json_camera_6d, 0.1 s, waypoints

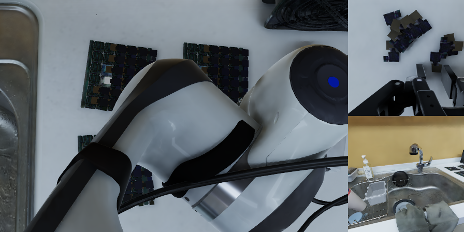R 83 57 707, -12 24 96, -53 -84 14, 25. Camera 699, 12 -23 -97
{"arm": {"position": [0.083, 0.057, 0.707], "rotation": [-0.842, 0.490, -0.226, -0.527, -0.838, 0.144], "gripper": 0.025}}

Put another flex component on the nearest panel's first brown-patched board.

{"arm": {"position": [0.077, 0.056, 0.707], "rotation": [-0.846, 0.483, -0.227, -0.519, -0.844, 0.136], "gripper": 0.025}}
